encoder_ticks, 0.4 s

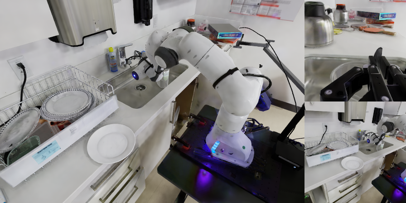R joints 2 62 -27 -83 -83 119 -39, 650 -442 91, 1 -100 -6, -100 -1 1, 15. Camera -15 604 686, 45 -62 -64, -81 -59 0
2075,2754,1745,1106,1109,3401,1601,15

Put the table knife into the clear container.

2064,2774,1757,1128,1128,3397,1598,44
